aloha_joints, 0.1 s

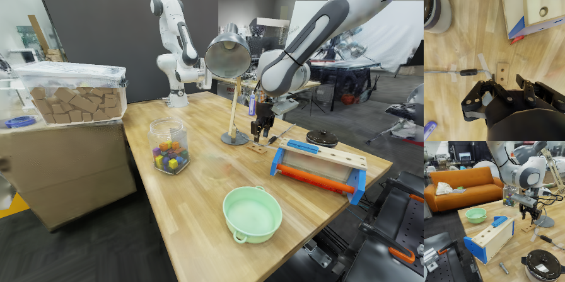R joints 1 36 1 -110 0 145 -3, 618 14 71, -2 0 -100, -6 100 0, 63. Camera 226 590 437, 69 -53 -49, -61 -79 -2
[0.010, 0.620, 0.016, -1.924, 0.008, 2.534, -0.051, 0.72]

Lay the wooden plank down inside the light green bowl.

[0.006, 0.619, 0.020, -1.938, 0.008, 2.565, -0.067, 0.72]
